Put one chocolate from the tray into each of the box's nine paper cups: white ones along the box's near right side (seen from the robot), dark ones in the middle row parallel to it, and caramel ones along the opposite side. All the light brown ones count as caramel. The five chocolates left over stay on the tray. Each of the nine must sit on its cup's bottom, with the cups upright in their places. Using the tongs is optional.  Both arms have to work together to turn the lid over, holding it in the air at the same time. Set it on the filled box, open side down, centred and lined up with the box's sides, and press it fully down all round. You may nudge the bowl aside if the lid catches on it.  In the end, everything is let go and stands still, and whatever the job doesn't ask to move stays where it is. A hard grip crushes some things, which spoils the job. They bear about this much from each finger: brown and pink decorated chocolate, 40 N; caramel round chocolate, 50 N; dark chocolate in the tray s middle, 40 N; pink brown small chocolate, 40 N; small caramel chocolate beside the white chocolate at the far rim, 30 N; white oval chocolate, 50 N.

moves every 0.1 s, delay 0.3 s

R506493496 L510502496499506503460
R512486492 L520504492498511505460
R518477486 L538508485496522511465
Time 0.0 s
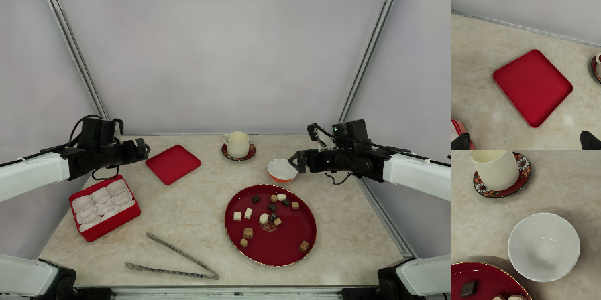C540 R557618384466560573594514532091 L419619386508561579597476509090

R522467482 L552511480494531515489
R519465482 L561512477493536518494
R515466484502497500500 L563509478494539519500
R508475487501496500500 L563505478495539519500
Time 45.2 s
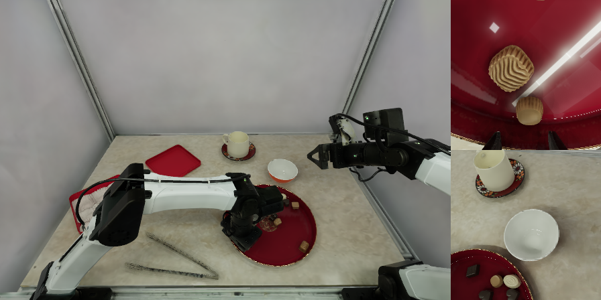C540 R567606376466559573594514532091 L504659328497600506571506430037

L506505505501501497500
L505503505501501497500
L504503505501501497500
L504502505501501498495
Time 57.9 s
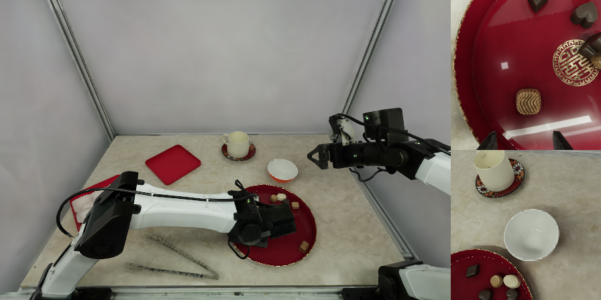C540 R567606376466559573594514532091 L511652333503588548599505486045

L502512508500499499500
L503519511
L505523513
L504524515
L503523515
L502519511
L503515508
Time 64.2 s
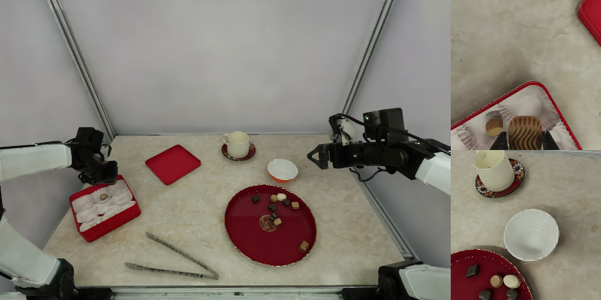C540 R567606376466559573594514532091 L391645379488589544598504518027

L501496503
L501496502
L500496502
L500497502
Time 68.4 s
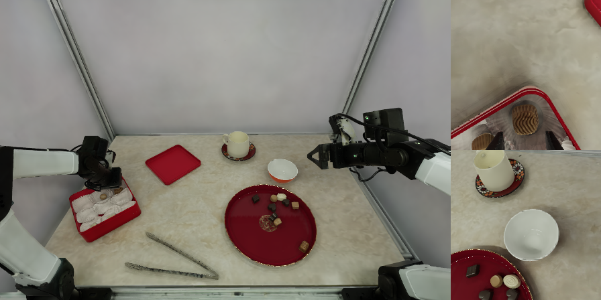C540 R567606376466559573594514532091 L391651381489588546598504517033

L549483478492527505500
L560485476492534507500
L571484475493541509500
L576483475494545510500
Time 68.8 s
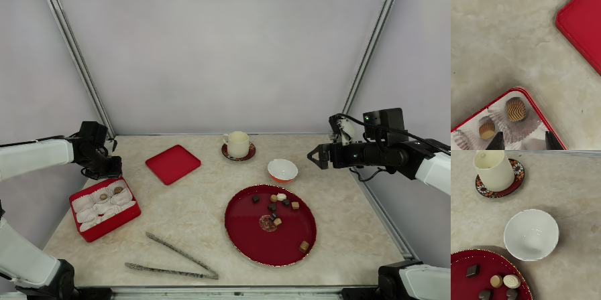C540 R567606376466559573594514532091 L397641380492589546600505507033

L577485474495547511500
L576489473495548513500
L574495472496548515500
L572497471497548516500
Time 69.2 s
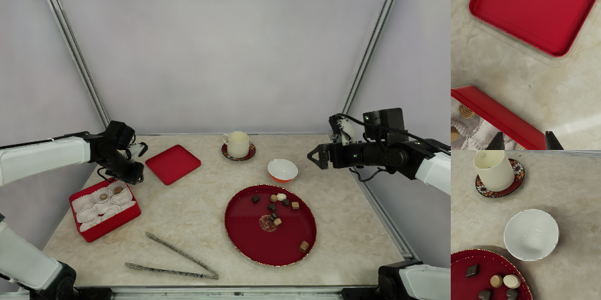C540 R567606376466559573594514532091 L420639374503591541594512467033

L571495472499548516500
L570493474502547516500
L569492475504547516500
L567493475506548516500
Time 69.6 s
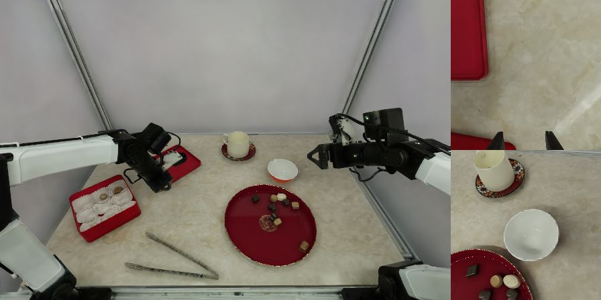C540 R567606376466559573594514532091 L446638367511594534564519426033

L566494475508548515500
L566494476509548514500
L566493476511548513500
L567492476512549512500
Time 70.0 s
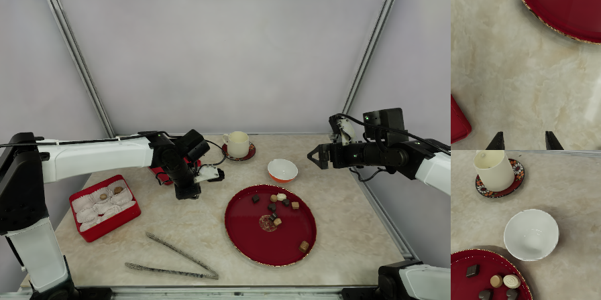C540 R567606376466559573594514532091 L472637360516594530519527406033

L568497477514549511500
L569502478515549510500
L567514483515546508500
L564523487514543507500
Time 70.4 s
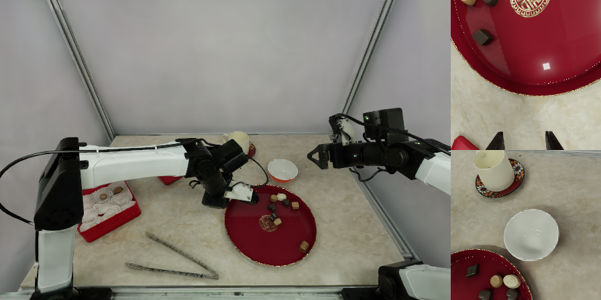C540 R567606376466559573594514532091 L497637352523593530471536411033

L556527494512536505500
L553524500511531502500
L542515503508523500500
L533506503507518498500
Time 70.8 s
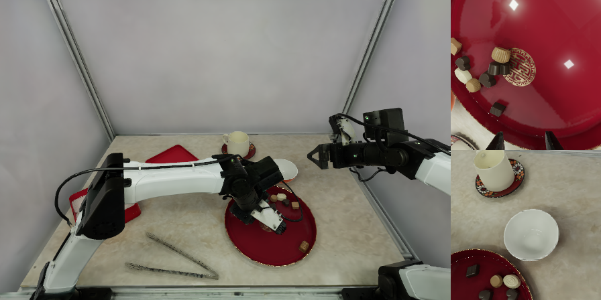C540 R567606376466559573594514532091 L519644346530591529434542437033

L520497502505511498500
L511491500503507498500
L508489499502505498500
L506489500501503498500
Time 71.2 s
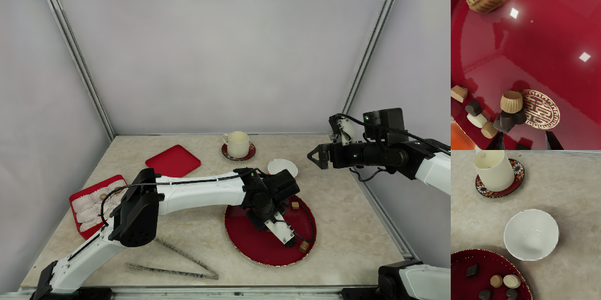C540 R567606376466559573594514532091 L531653347534590529422544456033

L505490500501503498500
L505490500500502498500
L504493499
L502495499
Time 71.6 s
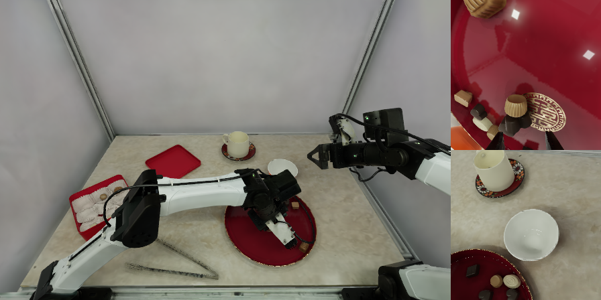C540 R567606376466559573594514532091 L533653347535589529420545459033

L499501498
L496505498
L496505498
L497503499
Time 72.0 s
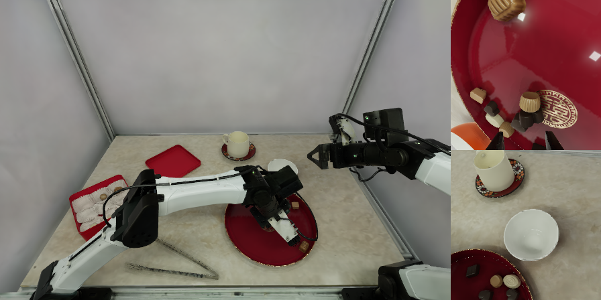C540 R567606376466559573594514532091 L535650348539587529421548461033

L497502499
L498501500
L500500500
hold
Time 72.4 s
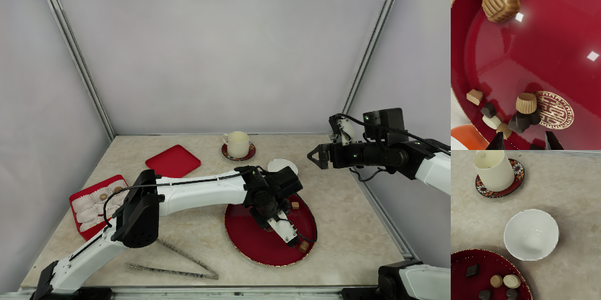C540 R567606376466559573594514532091 L534651347537588528420546461033

L502505504
L504511507
L507517509
L508520511
L509517512
L510513512501499497500
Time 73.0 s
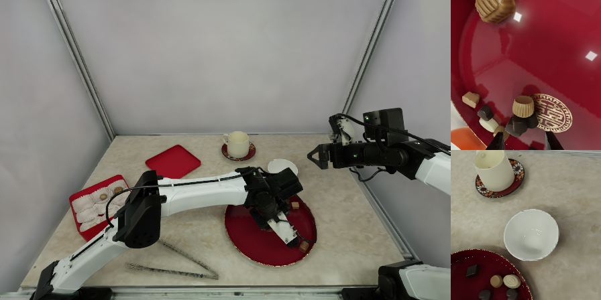C540 R567606376466559573594514532091 L534653347536589528420545461033

L510506511502499496500
L508504511502499497500
L506504510
L505504509
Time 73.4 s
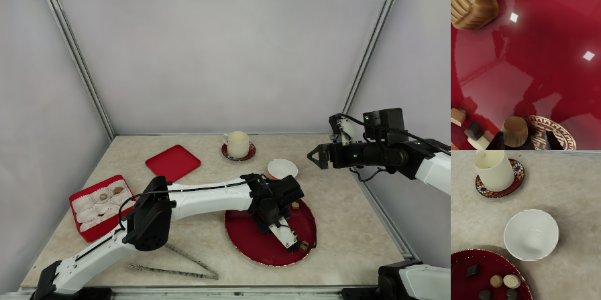C540 R567606376466559573594514532091 L536660348535590527419543461033

L502504509
L501503508
L500503508
L499502508
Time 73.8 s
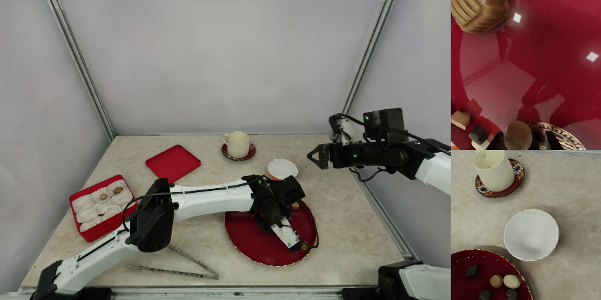C540 R567606376466559573594514532091 L538660349537589527420545461033

L499502508
L499502508
L499502507
L499501506
L501499504
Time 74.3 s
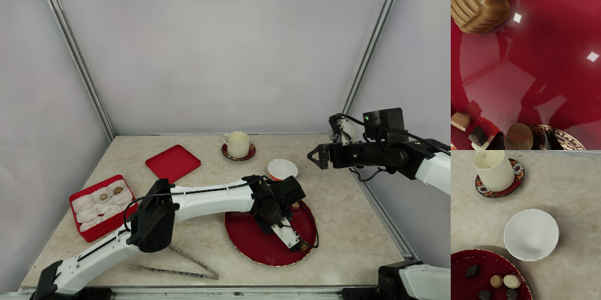C540 R567606376466559573594514532091 L538661349537589528420545462033

L501499501
L502499500
L502499499
hold
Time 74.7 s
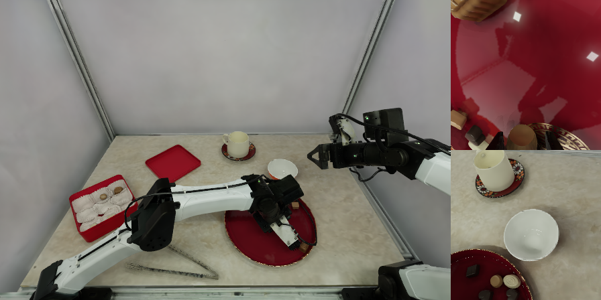C540 R567606376466559573594514532091 L538662351536589528420545461033

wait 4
L500499500500500499495
L500499500500500499495
L500499500500500500494
L498500498499500501494
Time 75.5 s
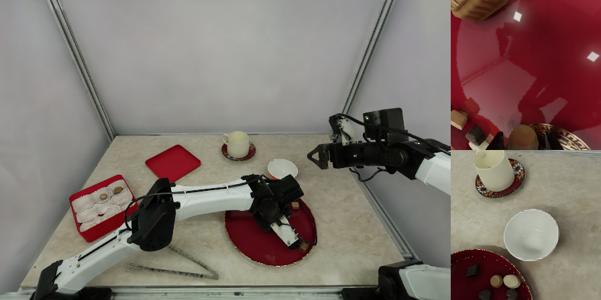C540 R567606376466559573594514532091 L538662351537589528420546461032

L498500499499500501494
L498500499499500501494
L498500499499500501495
L498500499500500501495
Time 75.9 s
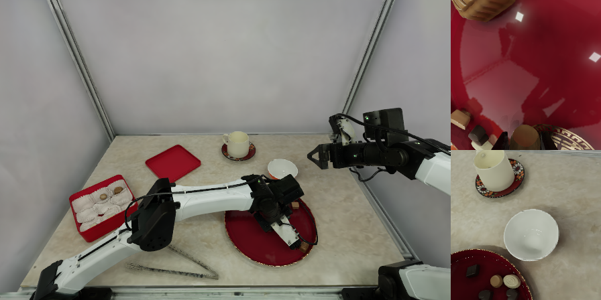C540 R567606376466559573594514532091 L539661351538588528421547461025

L499497496500500501507
L501494494
L500483494
L500472495
